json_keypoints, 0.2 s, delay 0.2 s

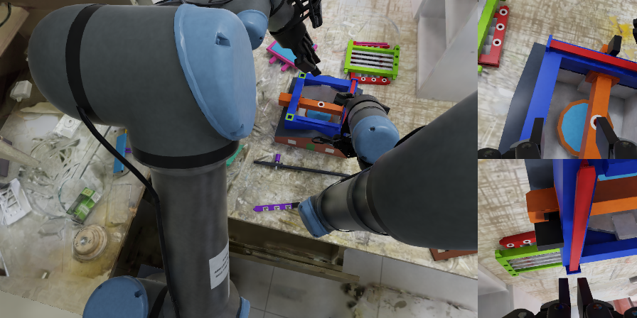R 599 -97 170, 75 3 -66, 9 98 15, 8. L 669 22 191, -3 -55 -83, -98 -16 14, 40. Camera 91 7 885, 36 21 -91, 23 -96 -13
{"right": {"points": [509.0, -100.6, 249.2, 597.7, -110.8, 167.8, 600.3, -83.3, 171.9]}, "left": {"points": [672.0, 88.8, 290.7, 639.4, 17.8, 194.8, 697.6, 27.2, 186.6]}}

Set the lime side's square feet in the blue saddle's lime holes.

{"right": {"points": [508.2, -105.2, 263.3, 593.3, -111.0, 177.3, 596.8, -78.8, 185.1]}, "left": {"points": [688.6, 79.4, 280.6, 658.3, 11.2, 181.9, 715.5, 25.7, 172.5]}}
